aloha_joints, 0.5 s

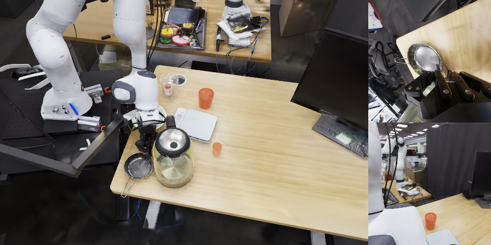R joints 25 41 -43 -154 19 186 6, 309 -293 24, -11 -48 -87, 56 69 -45, 19. Camera 382 -863 974, 8 60 -79, 99 -13 1
[0.434, 0.715, -0.745, -2.691, 0.326, 3.251, 0.107, 0.22]

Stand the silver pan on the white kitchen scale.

[0.440, 0.710, -0.750, -2.698, 0.328, 3.248, 0.097, 0.22]
